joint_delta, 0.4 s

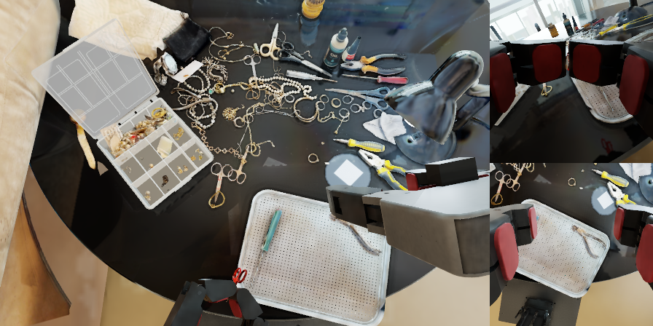R joints 58 90 -12 -96 -50 -74 -103, 363 -127 246, 30 6 -95, 17 -98 -1, 106. L joints -19 -70 156 -117 150 48 -82, 234 86 128, 89 -42 -19, -46 -79 -41, 1. Camera 253 93 753, 30 -3 -95, -2 -100 3

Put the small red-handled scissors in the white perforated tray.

L489474487500499455505499
